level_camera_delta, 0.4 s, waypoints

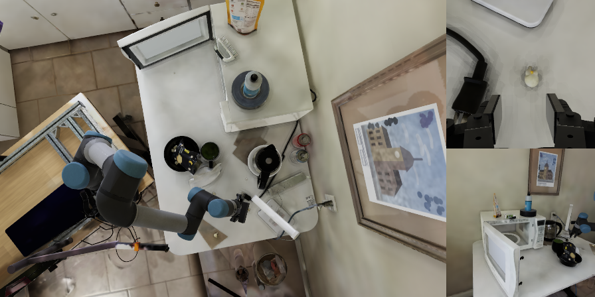R 92 1458 -200, 41 91 -11, -25 -1 -97, 35. Camera 1525, 0 100 6, 100 0 0

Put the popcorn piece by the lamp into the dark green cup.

R525519486500500500500
